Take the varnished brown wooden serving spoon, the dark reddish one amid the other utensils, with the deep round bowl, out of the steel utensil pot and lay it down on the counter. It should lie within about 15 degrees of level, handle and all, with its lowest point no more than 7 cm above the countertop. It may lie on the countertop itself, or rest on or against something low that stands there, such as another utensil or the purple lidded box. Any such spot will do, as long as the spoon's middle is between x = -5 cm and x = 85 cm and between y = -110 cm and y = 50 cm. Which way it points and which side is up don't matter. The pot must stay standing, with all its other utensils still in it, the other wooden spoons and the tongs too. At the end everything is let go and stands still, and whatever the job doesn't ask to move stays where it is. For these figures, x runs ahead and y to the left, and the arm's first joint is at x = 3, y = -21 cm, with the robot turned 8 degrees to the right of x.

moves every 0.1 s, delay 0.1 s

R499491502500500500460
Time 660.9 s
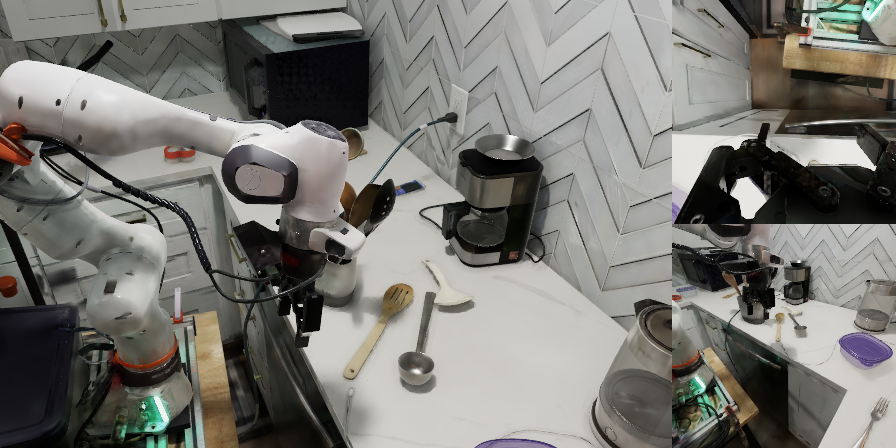C533 R478667419481596481461510592084e371585446

R498482505500500500460
R496462511503499496462
R494444518506498491472
R492430527512495484481
R490424533516493478491
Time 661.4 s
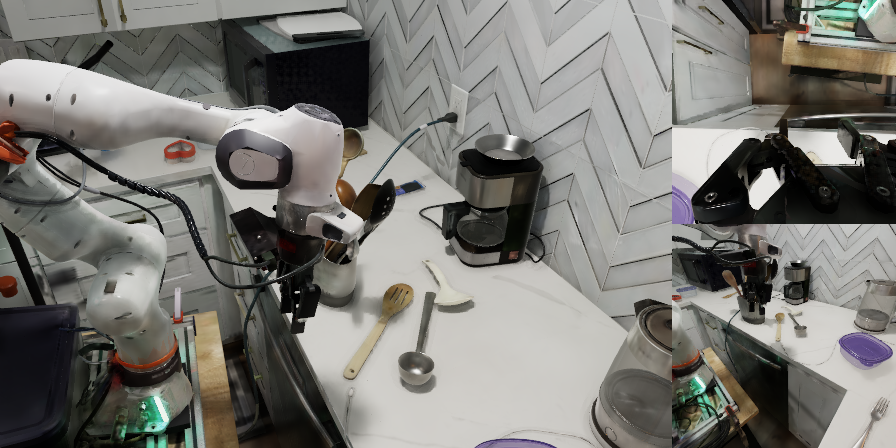C533 R479659422486598484461510592046e368588446

R487424540518491475500
R486427545519491473500
R486433550520490473500
R487438554520490473500
R490444559520489473500
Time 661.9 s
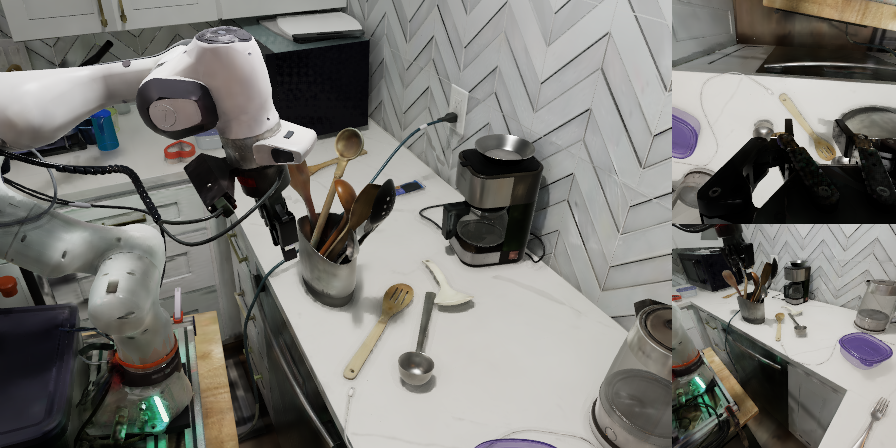C533 R476632437518598505456504590041e349600442

R494448562520490472500
R496456564519491472500
R496463566518492473500
R495472561515494477500
R495478555513495482500
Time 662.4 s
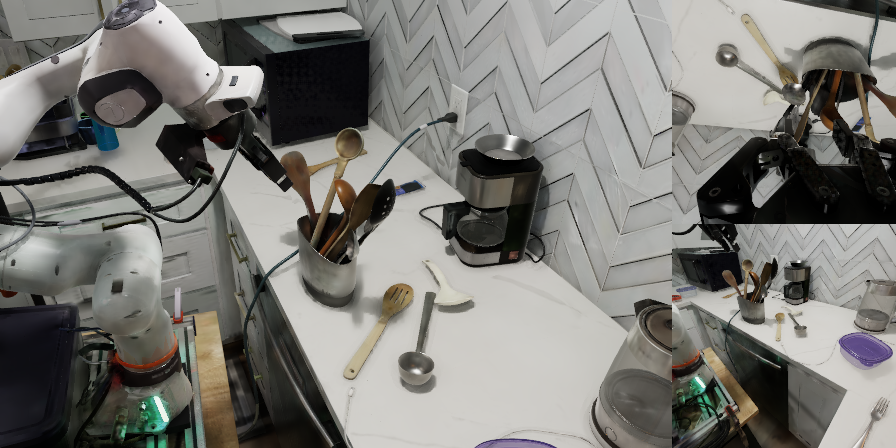C533 R475613459547583531446500584041e337615435

R496485543509497488500
R497490534506498493500
R499494522504499496500
R500496513503500498500
R501497508
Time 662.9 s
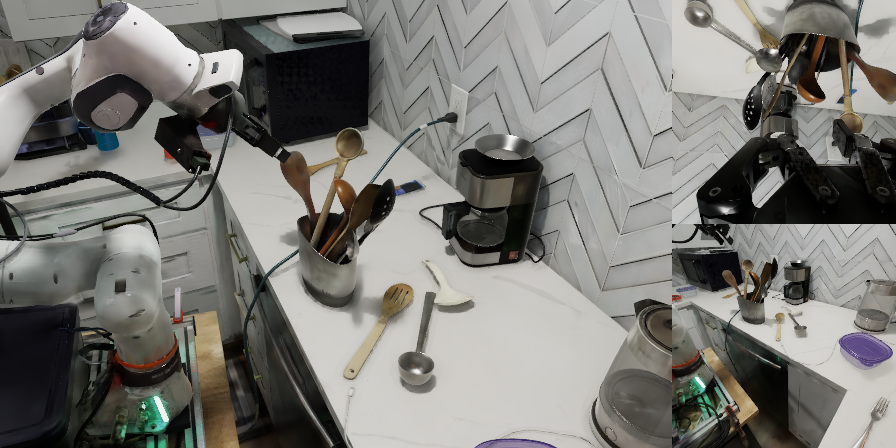C533 R473608471555574538443500582041e333622432

R501497506
R501497506
R501497506
R500498506
R499499504
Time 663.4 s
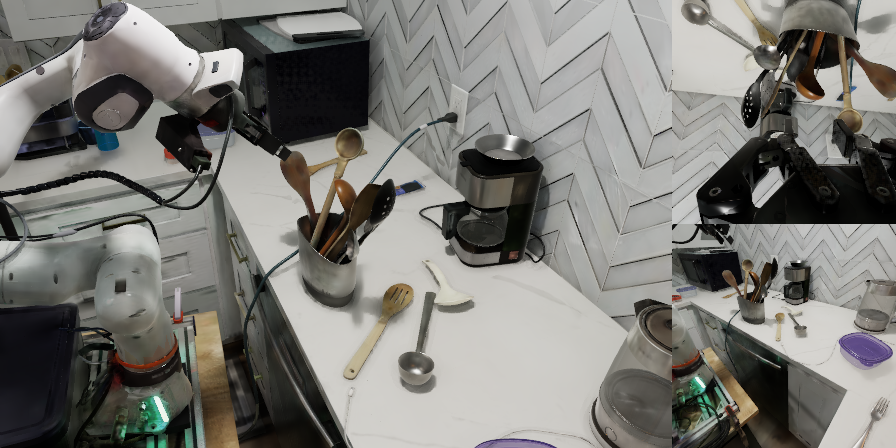C533 R474608472556573539443499582041e333622432

R499500502
hold
hold
hold
hold
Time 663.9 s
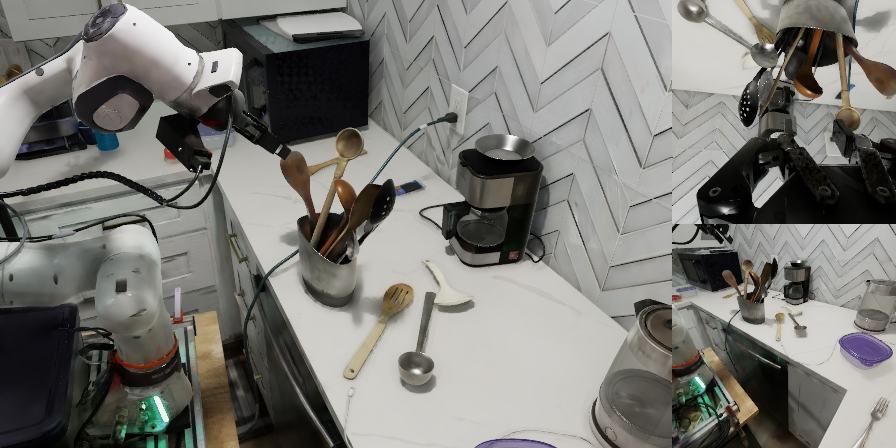C533 R473607473556572540443499582041e333622431

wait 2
R502505508496498496500
R504510516492495493500
R506517525482489484500
R507522530473484477500
R507526530466482474500
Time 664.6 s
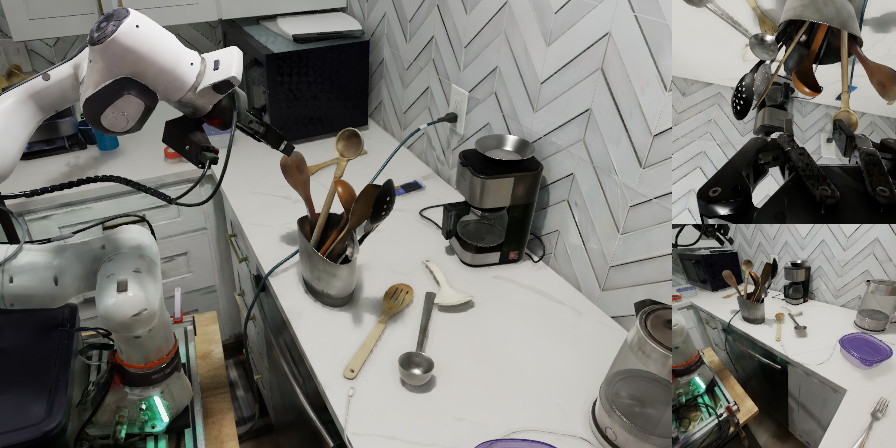C533 R475610479560570537439511578041e333624430

R507527529462482472500
R508528527460482473500
R510528526458483474500
R512529524456484476500
R514530523455485477500
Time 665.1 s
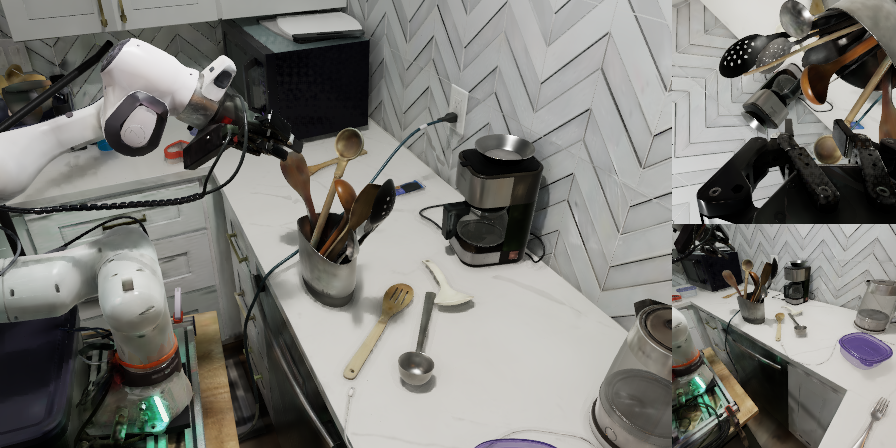C533 R478619492577561522437563547041e331629428

R516531519456487480500
R518532517457490483500
R518528513469494488500
R519524508480498493500
R516514502488500497500
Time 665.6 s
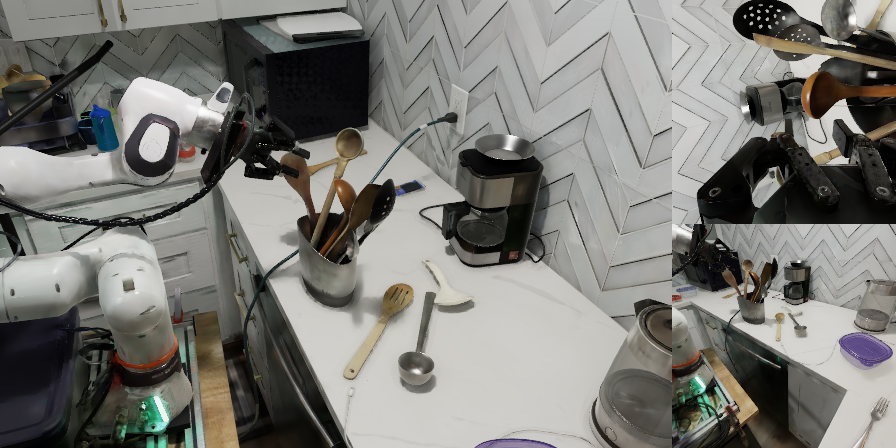C533 R482630501588547508453588503041e330629431

R512507498493501499500e504484514
R509502498495501500500
R506500499496501501500
R506500499
R506500499
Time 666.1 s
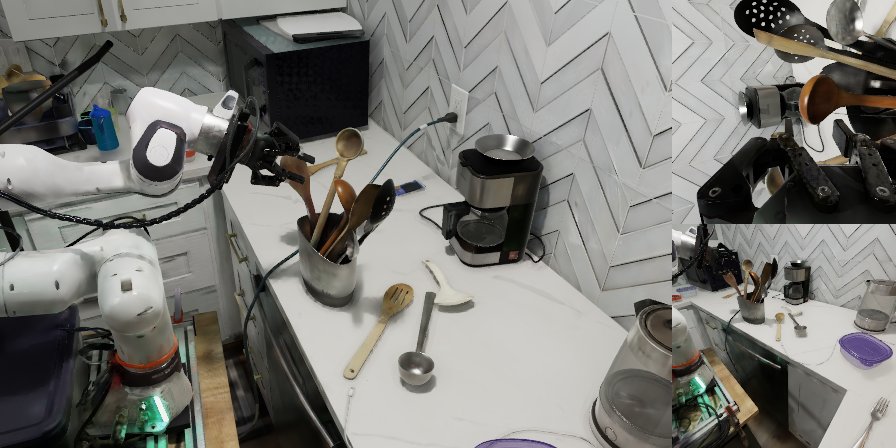C533 R484633501589545505455589497041e330627435

R505499499
R504498499
R503497499
R502497499
hold
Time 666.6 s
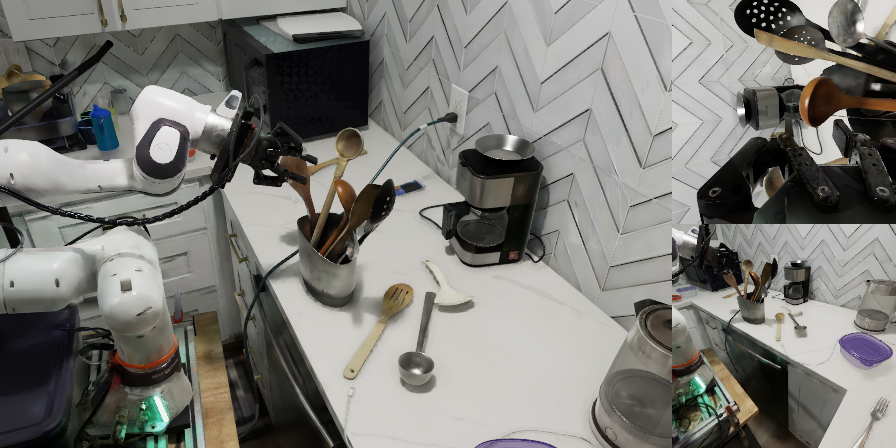C533 R486633501589546504454589496041e330625436

hold
hold
R498501499
R498501499
R498501499
R498501499
R498501499
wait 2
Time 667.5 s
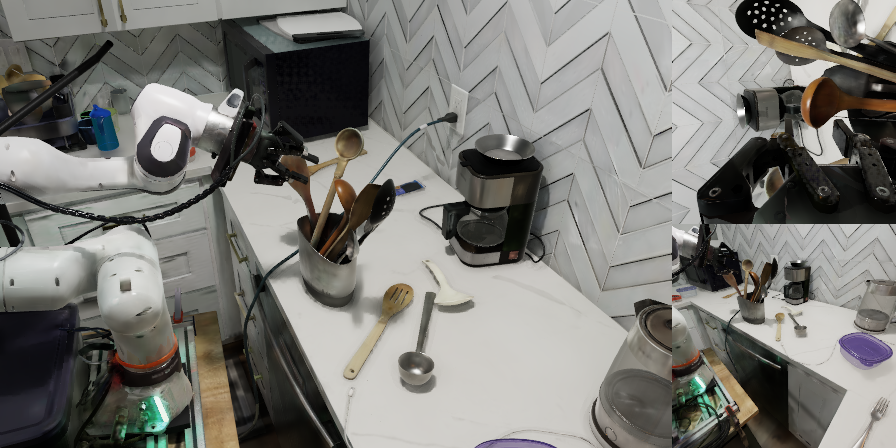C533 R486633501589546503454589496041e331624437

hold
hold
hold
hold
hold
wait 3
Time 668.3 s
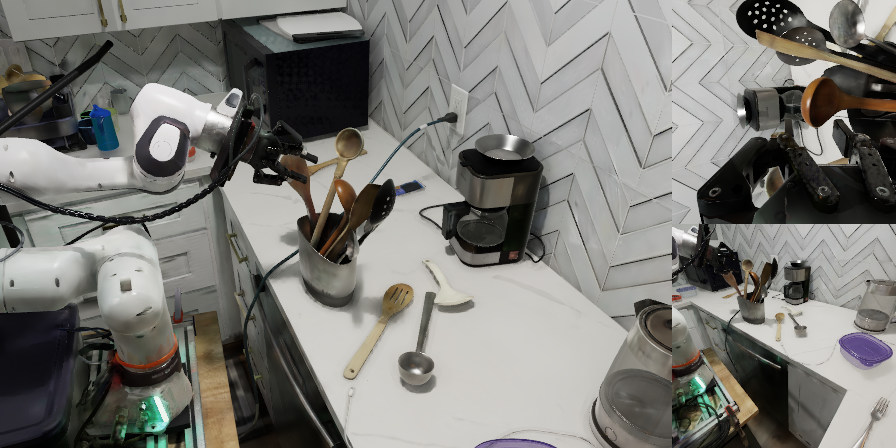C533 R485633501589546503454589496041e331624437

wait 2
R506504499
R512508499
R522512500
R532515501
R538517502501500499500
R540518503
R537517504
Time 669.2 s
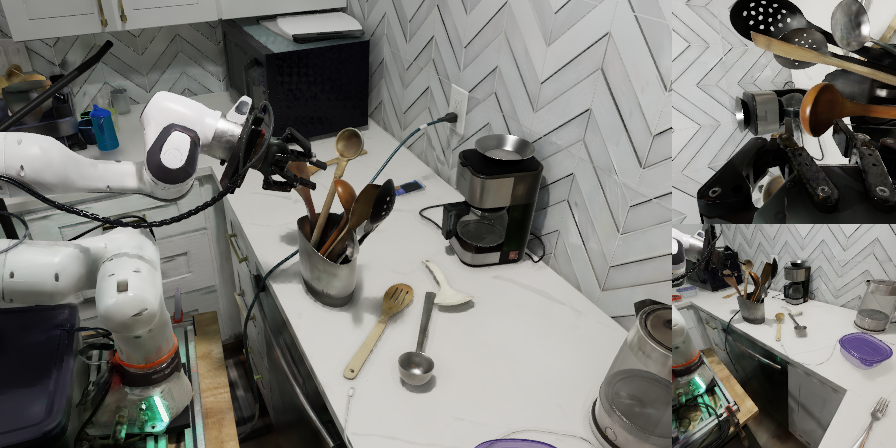C533 R491637500589545502455589496041e332620442

R533515505
R527511506
R522507506
R517502507e518478514
R513498507e514483509
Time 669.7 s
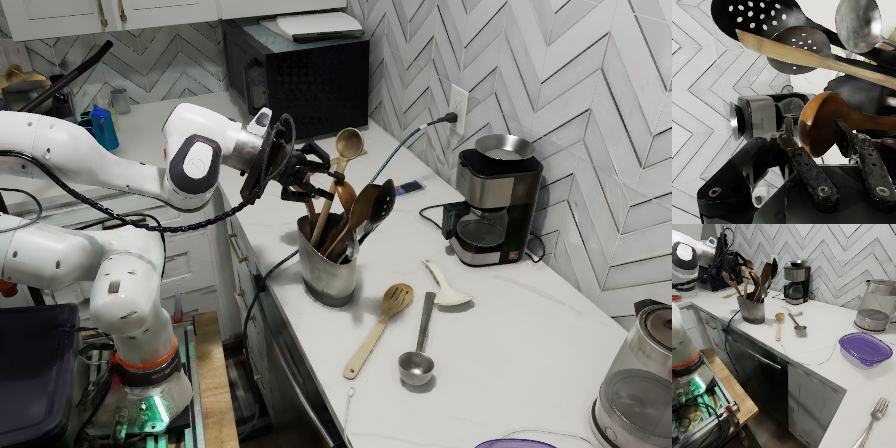C533 R499642500589546501454589496041e337611453

R510496506
R509495505502498500500
R509495503502498500500
R509496503
R508497503
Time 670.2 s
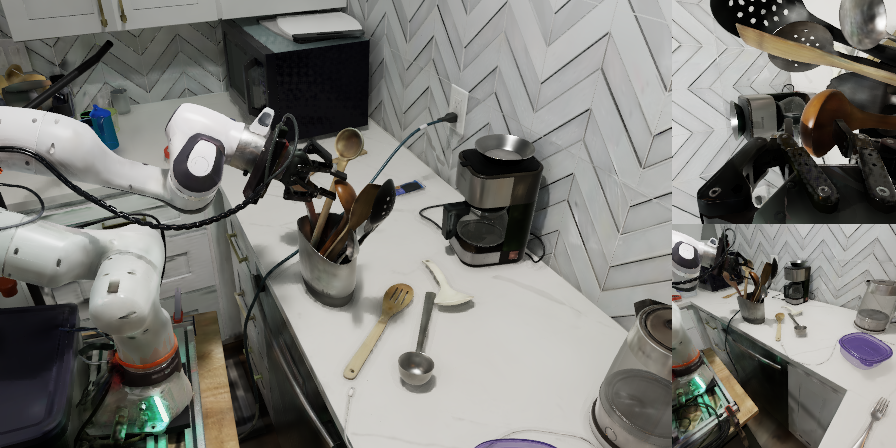C533 R500642501589545502455589496041e339609454

R506499502
R504499501
hold
hold
hold
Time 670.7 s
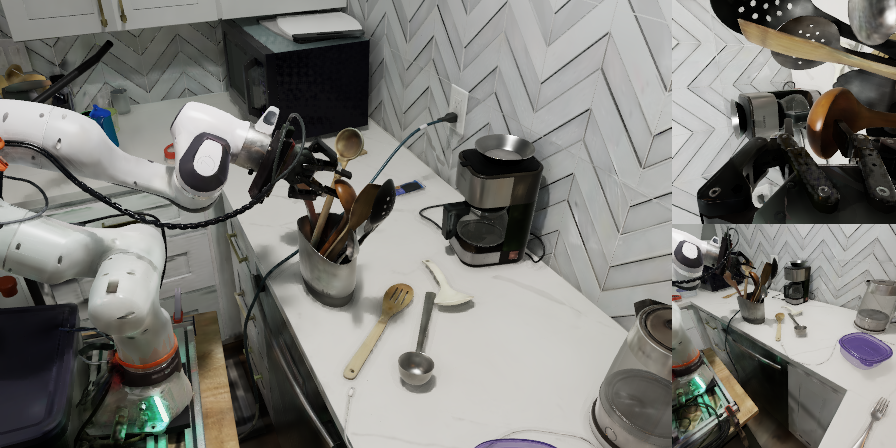C533 R503642502589546503454589497041e341607455

R498499499
R498500499
R498500499
R498500499
R498500499
R498500499
R498500499
R498500499
R498500499
R498501499
R499502499
R499503499
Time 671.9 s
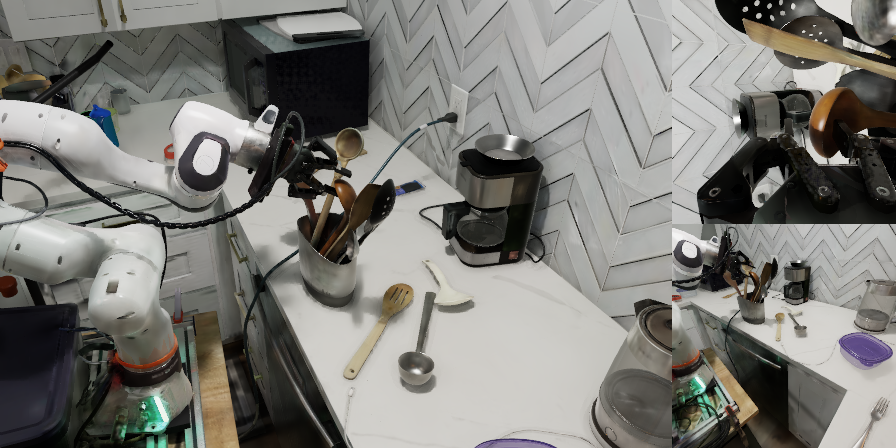C533 R502641502589545503455589496041e341607455

R499502500
hold
hold
hold
R500500501500500500460
R500500501500500500460
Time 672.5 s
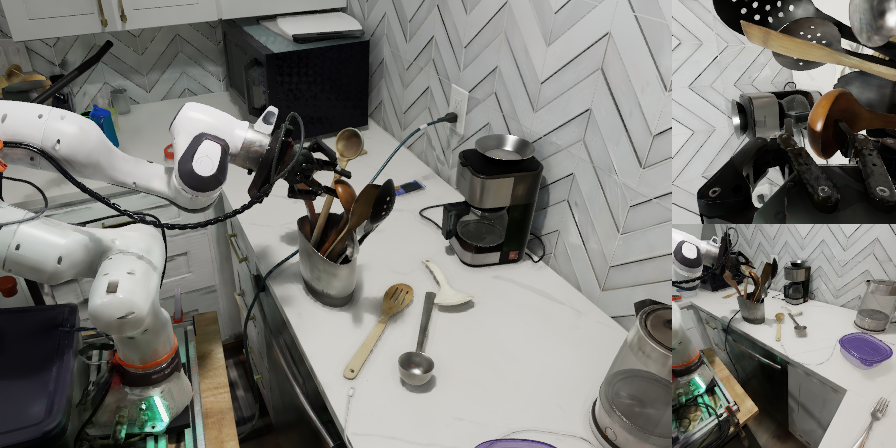C533 R502642501589545503455589496040e341607455

R500500500500500500462
R500499500501500500472
R500499500501500500481
R500499500501500500488
R500498500501500500488
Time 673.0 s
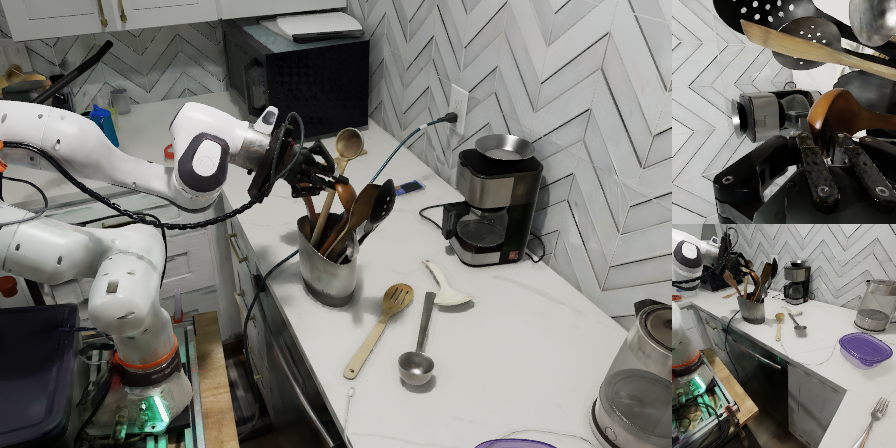C533 R502641502589545503455589496012e341607455

R500498500501500500488
R502491500
R504484500
R506471501500501500490
R508461501499502501490
R509449501498504501490e511488487
R510441501497505502490
R511436502497505502490
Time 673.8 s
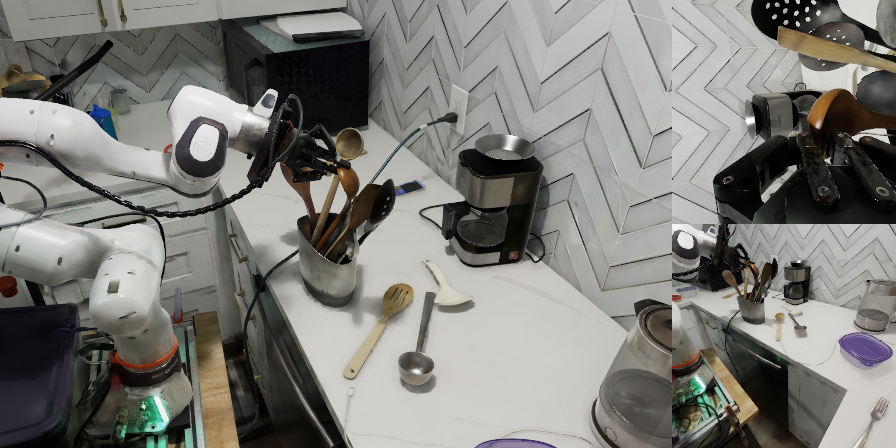C533 R503630501590544502456590498012e341607453

R512435502497505503490
R514435502496505503490
R514436502496505503490
R514444503497504504490
R514452502498503504490
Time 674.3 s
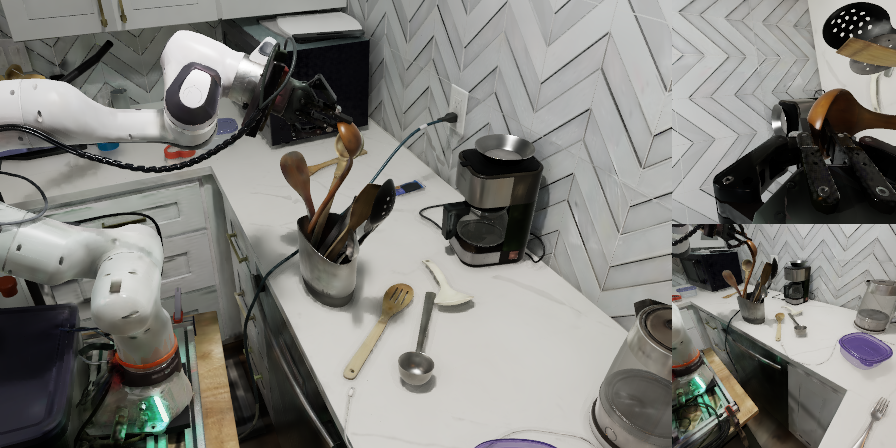C533 R504606501590543496457590498012e343604450

R513469502498502504490
R512484502499501504490
R510494501499501504490
R508498500499501503490
R507499500499501503490
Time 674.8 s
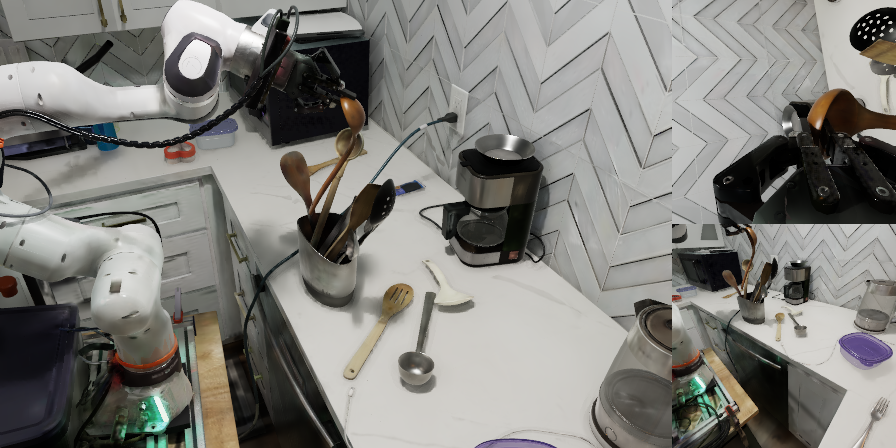C533 R505597502590544494456590498012e347601451

R507498500
R506498500
R505498500
R503499500
hold
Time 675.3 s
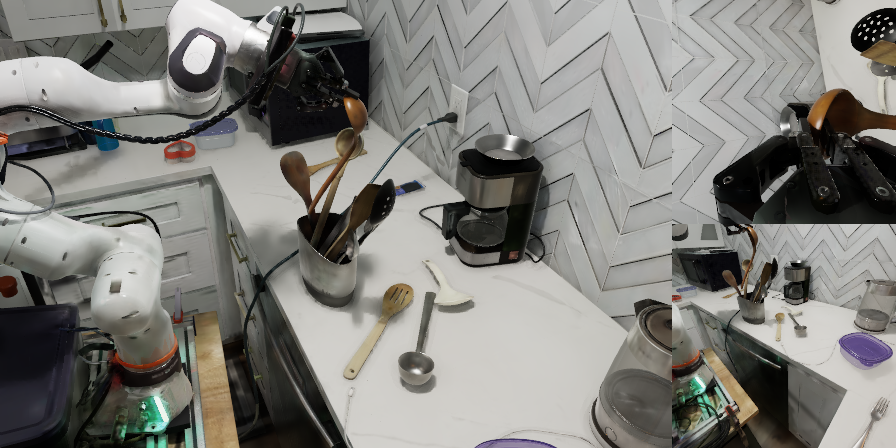C533 R507596502589546493454589498012e349599451

hold
hold
hold
hold
hold
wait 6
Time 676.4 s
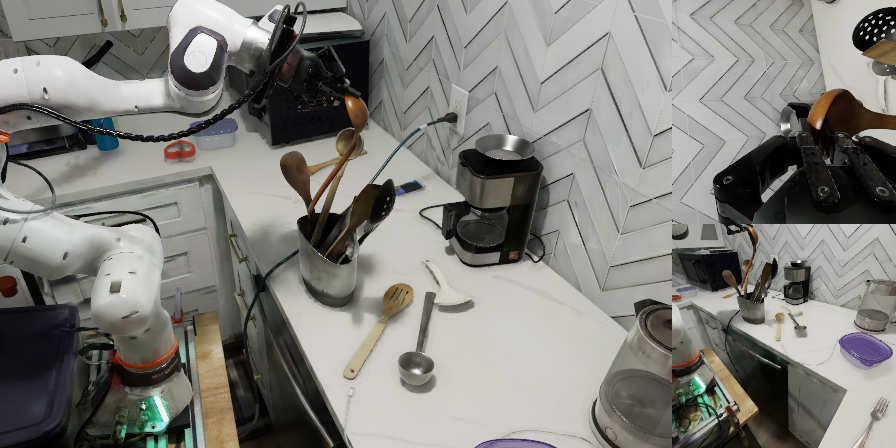C533 R507596502589546493454589498012e349599451

hold
hold
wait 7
R496497491500501500490
R490494482500503501490
R485492461501508506490
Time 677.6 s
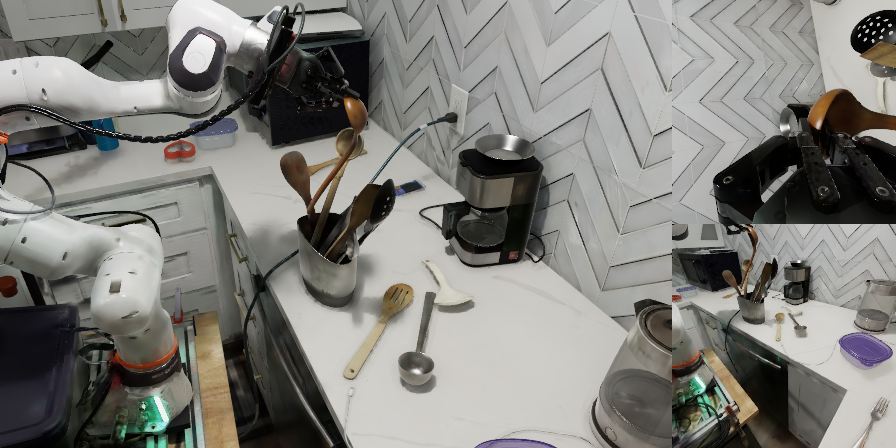C533 R507596501588546492454589498012e348599451

R482490443501512510490
R494495430503517515490
R507499425504520519490
R526510429506521521490
R543518435507520522490
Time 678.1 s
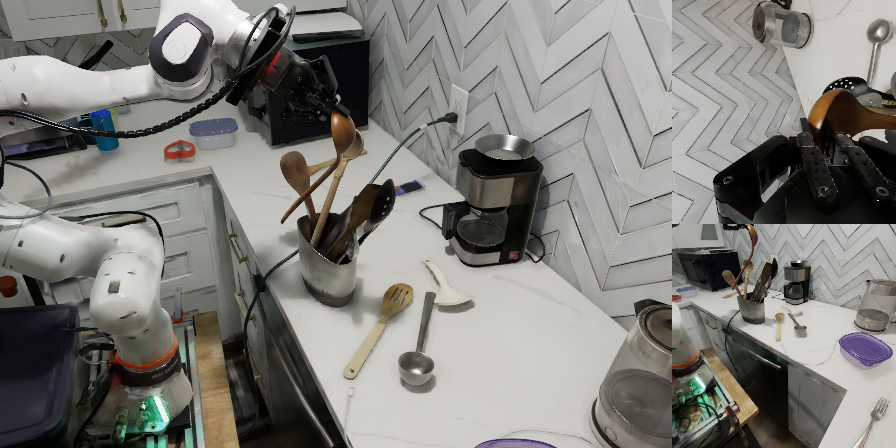C533 R502596477577559477441580510012e347601451

R557527444508518523490
R566532450508516524490
R570536456505507527490
R572538461502498529490
R572542465500489530490
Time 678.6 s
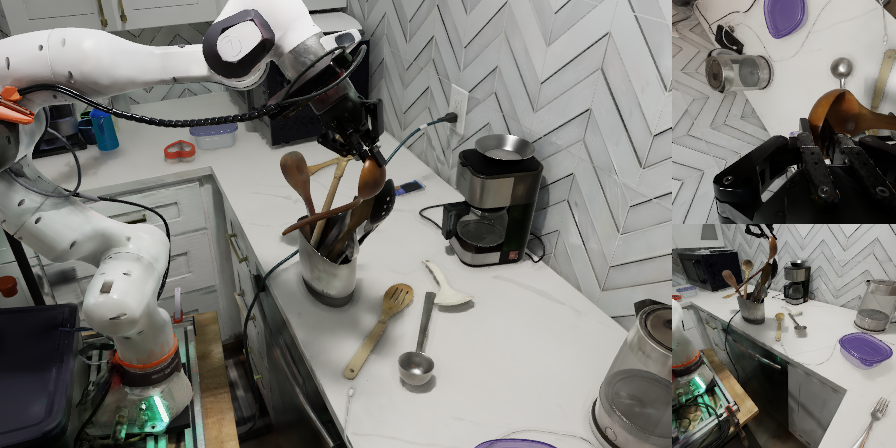C533 R517609456552580469425559528012e368588456

R571544468500484531490
R569549472501479531490
R569552476502476530490
R567556480504474528490
R565559482505473527490
